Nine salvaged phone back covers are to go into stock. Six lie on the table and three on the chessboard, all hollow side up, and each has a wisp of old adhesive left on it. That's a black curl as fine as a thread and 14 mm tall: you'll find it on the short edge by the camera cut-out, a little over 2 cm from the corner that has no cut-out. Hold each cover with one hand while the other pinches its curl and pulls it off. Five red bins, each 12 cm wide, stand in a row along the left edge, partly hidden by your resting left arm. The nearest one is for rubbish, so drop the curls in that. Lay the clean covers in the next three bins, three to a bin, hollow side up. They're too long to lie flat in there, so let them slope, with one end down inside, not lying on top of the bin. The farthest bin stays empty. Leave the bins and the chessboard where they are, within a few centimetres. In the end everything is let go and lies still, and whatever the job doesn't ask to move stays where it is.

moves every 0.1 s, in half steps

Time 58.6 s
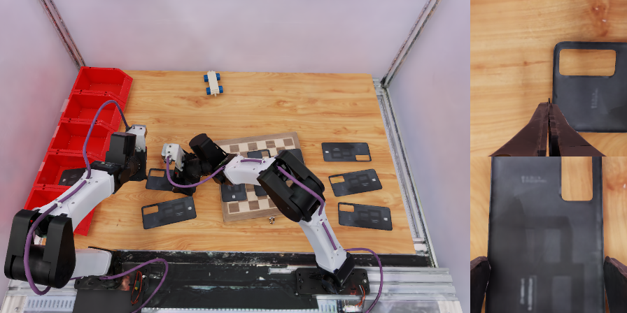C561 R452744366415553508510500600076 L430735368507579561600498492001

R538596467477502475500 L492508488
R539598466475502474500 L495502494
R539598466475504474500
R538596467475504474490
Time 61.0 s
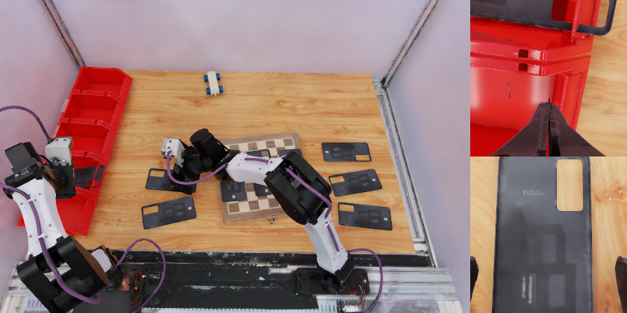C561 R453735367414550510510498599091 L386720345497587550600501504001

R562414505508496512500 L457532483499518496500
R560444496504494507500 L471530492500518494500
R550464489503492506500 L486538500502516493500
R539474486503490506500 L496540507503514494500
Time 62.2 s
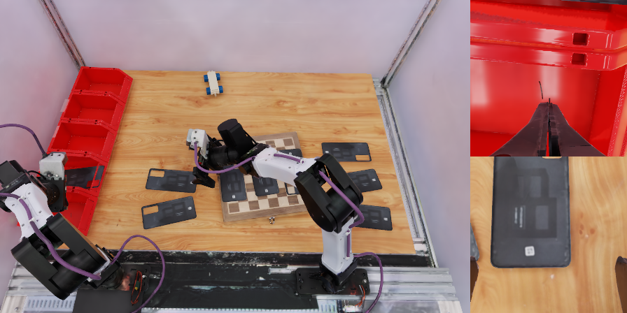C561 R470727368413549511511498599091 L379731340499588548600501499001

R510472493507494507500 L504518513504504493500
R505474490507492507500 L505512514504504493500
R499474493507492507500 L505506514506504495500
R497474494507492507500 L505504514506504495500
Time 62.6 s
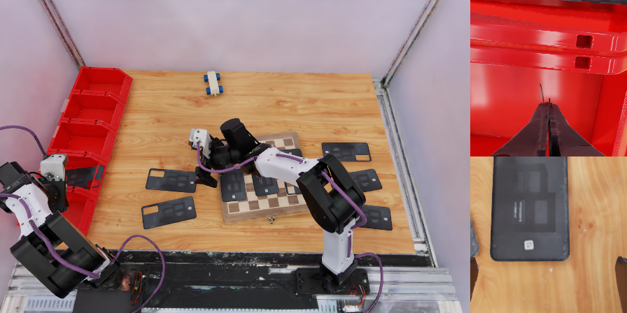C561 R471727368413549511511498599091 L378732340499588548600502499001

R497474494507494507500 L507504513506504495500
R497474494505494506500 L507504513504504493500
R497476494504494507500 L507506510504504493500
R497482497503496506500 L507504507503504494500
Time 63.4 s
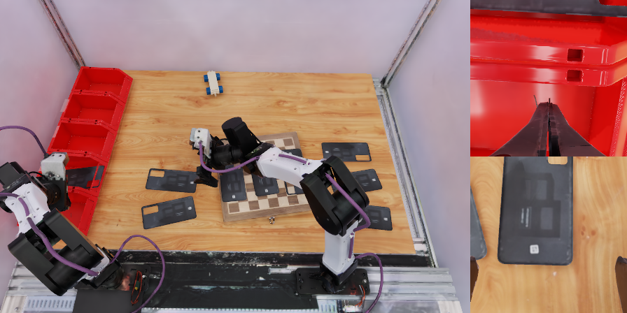C561 R471723367412546509508497600091 L379733342503586550600498497001

R498500504
hold
hold
hold
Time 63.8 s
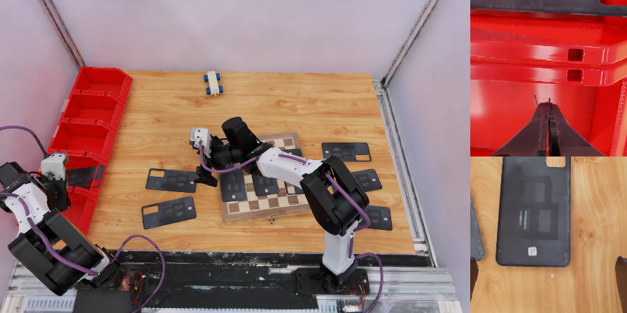C561 R471723367411545509508496600091 L379733342503586550600498496001

hold
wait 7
L500500500499500501527
L500500500499500501527
L500500500499498501523
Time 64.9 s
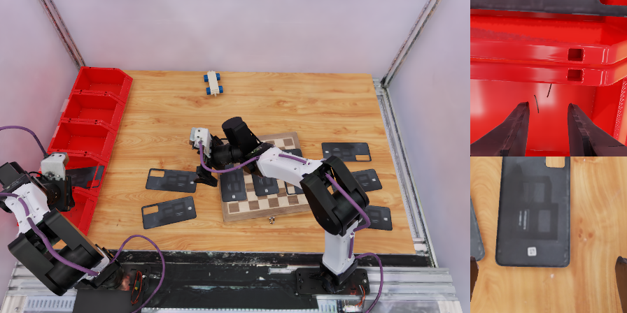C561 R471723367411545509508496600091 L379733342503586550600498497026

hold
hold
hold
hold
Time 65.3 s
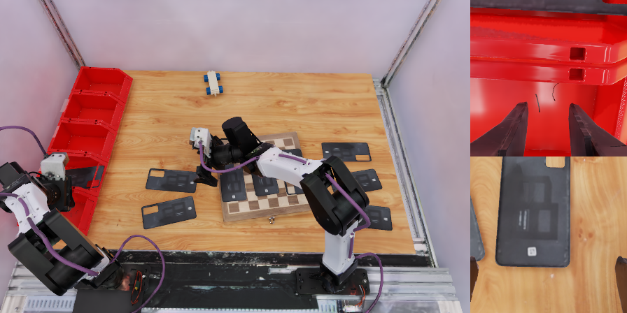C561 R471723367411545509508496600091 L379733342502587550600499497026

L503476500
L507452504500500500500
L528422515503516500500
L546396528508530500500
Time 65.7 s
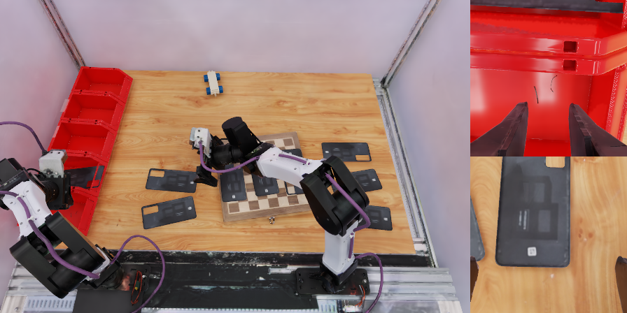C561 R471723367411545509508496600091 L380727342503587550600500495026

L564414530508544500500
L578442525509554497500
L585472524507558493500
L583484527510562493500
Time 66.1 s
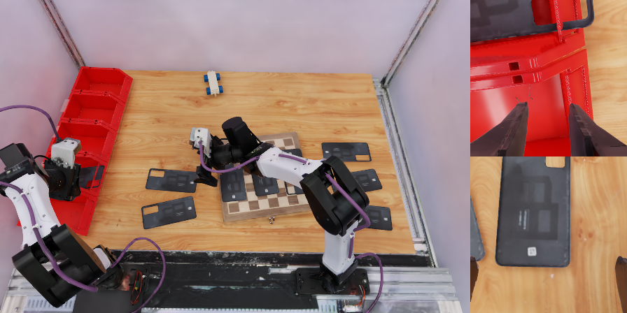C561 R471723367411545509508496600091 L389720346513586550596501473026

L577486532514562495540
L575486537516564496540
L574490538516564496540
L574496538516564496527
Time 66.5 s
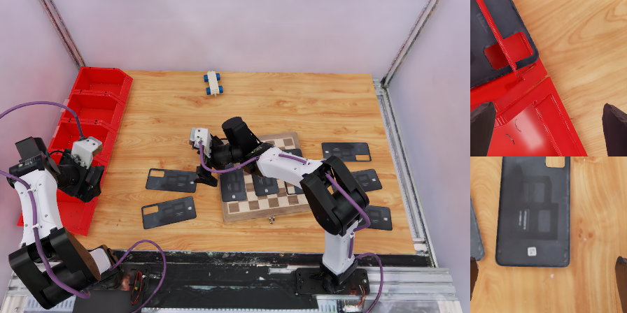C561 R471723367411545509508496600091 L399720350527584547585502447074

L572502536514564495523
L570504536517564495511
L570508536517564495500
L570512536519564494500
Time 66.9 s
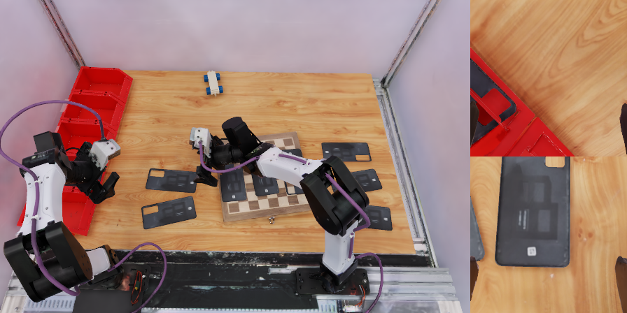C561 R471723367411545509508496600091 L408722353540582540566504425091

L571516538519564494500
L569520539519564494500
L570522536519564494500
L570522536519564494500
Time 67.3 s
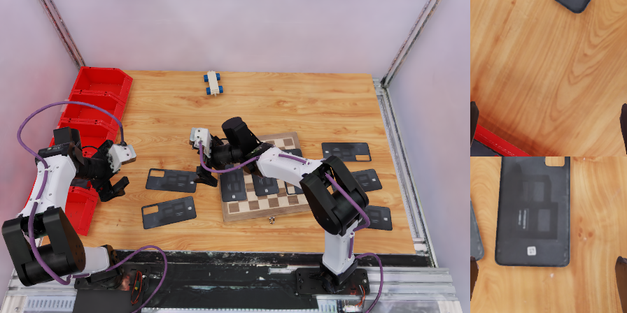C561 R471723367411546509508496600091 L417726357551581530542507410091

L570522536520564492500
L570522536519564491500
L572528542516564491500
L571530543514562492500
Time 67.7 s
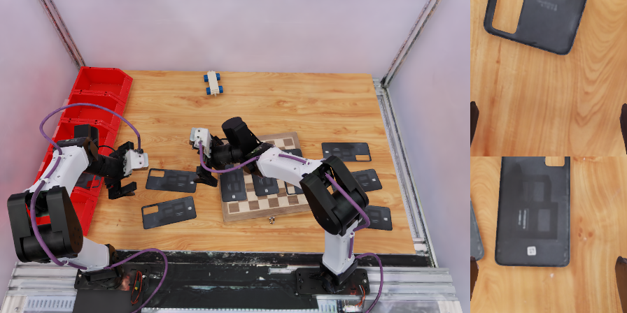C561 R471723367411546509508496600091 L425733360558580516514509401091

L558520539512548492500
L547520530506534492500
L539518527503524492500
L539520524499520493500
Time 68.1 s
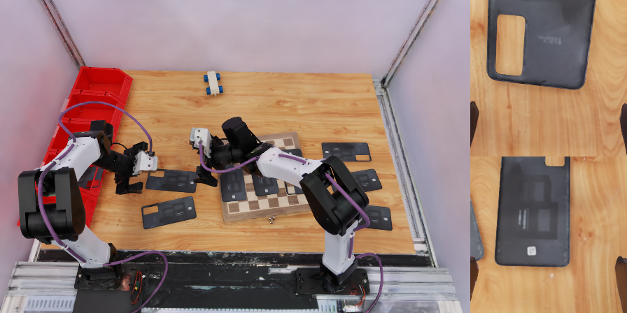C561 R471723367411546509508496600091 L431738364560580506498509400091

L538522520496518493500
L532516517496514493500
L522506515499510493500
L519506512499508493500
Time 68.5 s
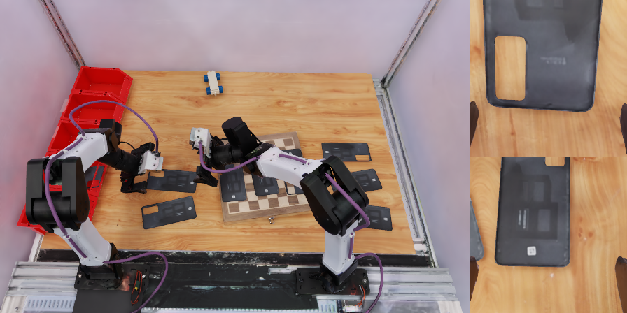C561 R471723367411546509508496600091 L433741365560580501493506400091

L518506511497506494500
L521510511495506494500
L521514511495506494500
L519512509493504496500
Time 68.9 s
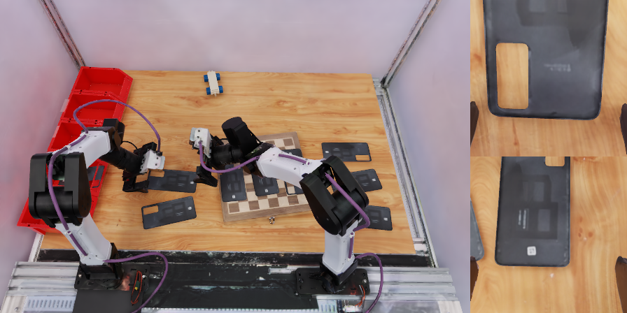C561 R471723367411546509508496600091 L434743366560580498492504400091

L517508506496504496500
L514502506497502494500
L513498505
L513498505
L513498505
L513498505
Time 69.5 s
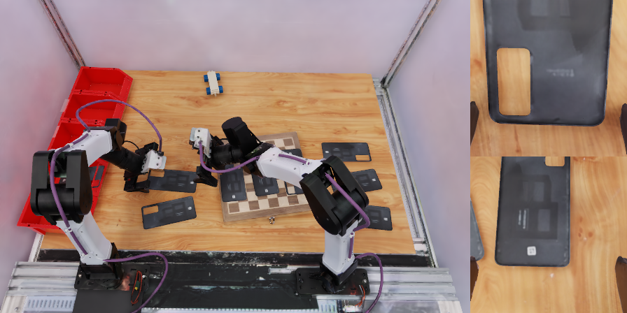C561 R471723367411546509508496600091 L435744367560580497491504400091

L511498503
L511496500
L509496497
L507496499
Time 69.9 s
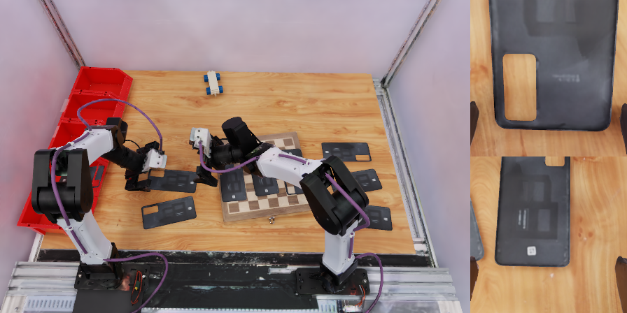C561 R471723367411546509508496600091 L436744367561579497491504401091

L504498499
hold
hold
hold
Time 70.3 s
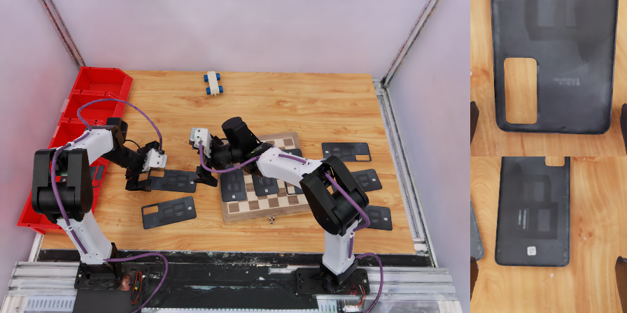C561 R471723367411546509508496600091 L436744367562578497491504401091

hold
L501504499497502503500
L506510497494504503500
L503514497493502501500
L500516494491502503500
L495516491491500503500
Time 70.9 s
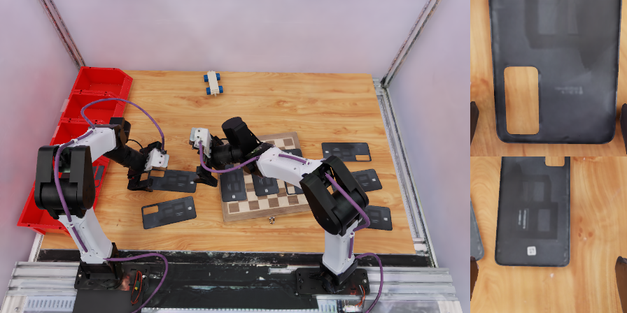C561 R471723367411546509508496600091 L437745368562578494489501401091

L493514493493500504500
L492518491494500505500
L490520490494500505500
L489522488496500507500
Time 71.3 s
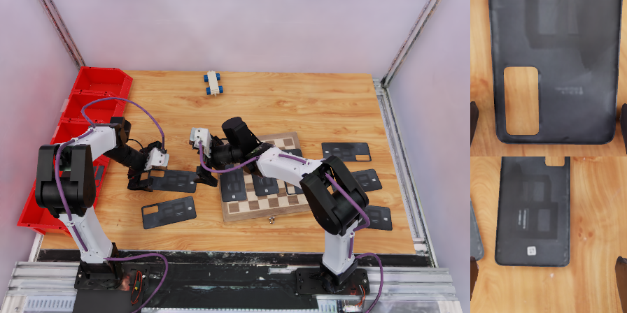C561 R471723367411546509508496600091 L437745368562578494490500401091

L488524487494500508500
L488524487496502507471
L488524487496502507471
L489522488496502507478
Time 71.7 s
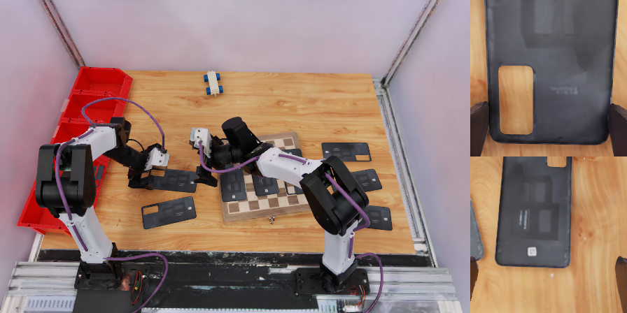C561 R471723367412546509508496600091 L438746367562578493490499400076

L488522487496502507488
L486522488496502507487
L488524490496502507487
L489510491500502506490
L489498491503500506490
L492472494508500503490
L495446494515498502490
L495448494515500502490
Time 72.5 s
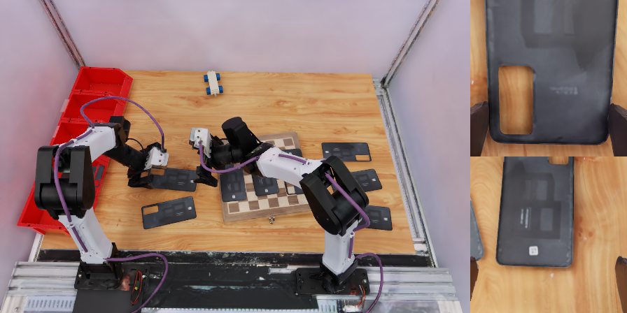C561 R471723367412546509508496600091 L438743368562578496490503401076

L495458491511500503490
L495484486
L495500483
L495502483
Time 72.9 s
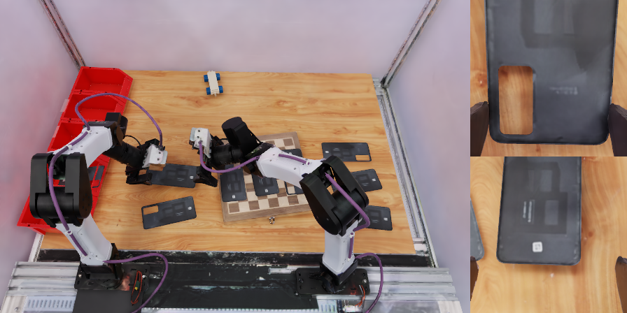C561 R471723367412546509508496600091 L438739369562578499490507401076

L495502486
L495502486
L495500489
L495498494
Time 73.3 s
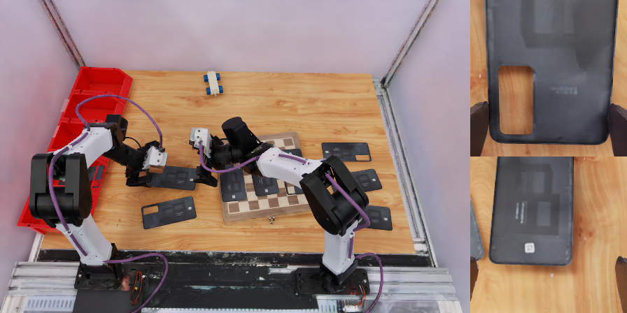C561 R471723367412546509508496600091 L438739367562578498490505401076

L494496500
L496498501
L496502501
hold
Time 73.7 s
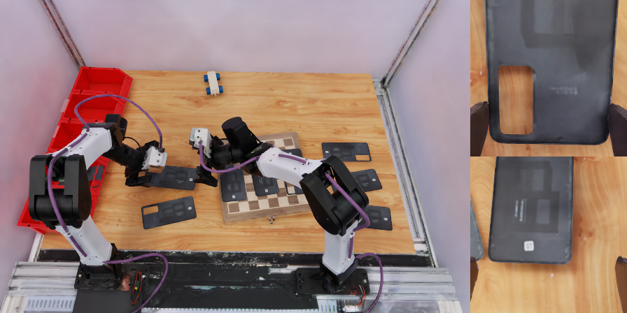C561 R471723367412546509508496600091 L437739367562579498490506401076

hold
hold
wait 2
L499496501500490497490
L496490501497482497490
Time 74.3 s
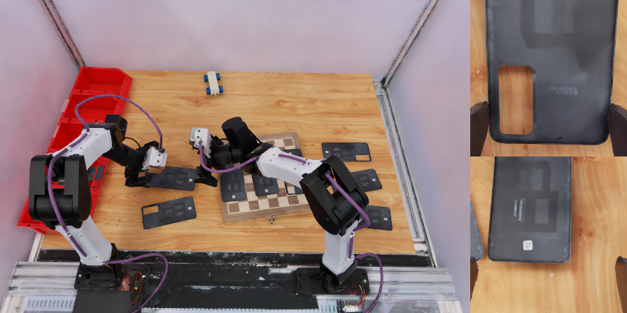C561 R471723367412546509509496600091 L437739366561579498491504400076

L490480504497466494490
L487466512496454493490
L485462516497446491490
L484460521496440490490
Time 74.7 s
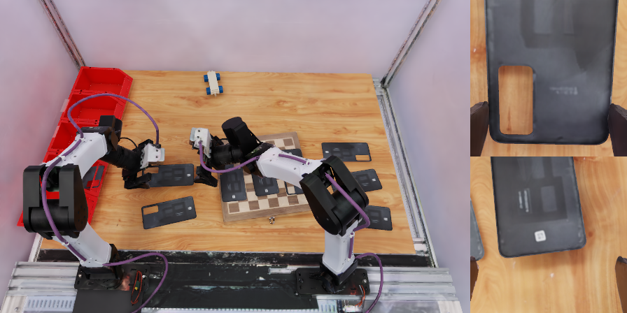C561 R471723367412546509509496600091 L435735365561579507510501400076

L485462519495438489490
L484462518493438487490
L482462519493438487490
L481462521495436489490
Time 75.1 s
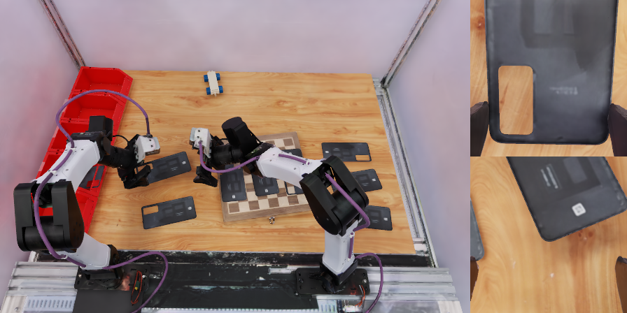C561 R471723367412546509509496600091 L433730365560577521537496407076

L481464521495436489490
L479464522496436490490
R481508477501492504500 L475464523495436491490
R465516454501484507500 L474466525496436493490
